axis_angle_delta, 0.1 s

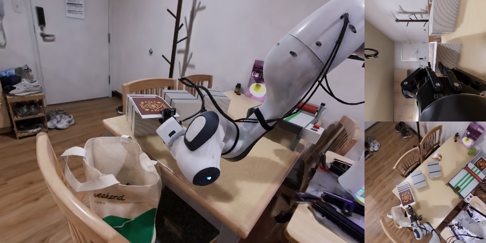R 635 359 135, 92 -39 -1, -1 1 -100, 31. Camera 152 821 439, 58 -70 -42, -71 -68 15

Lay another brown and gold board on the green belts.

position: 0.1 0.2 0.0; rotation: -0.75 -0.51 0.42 0.7; gripper: 2.8
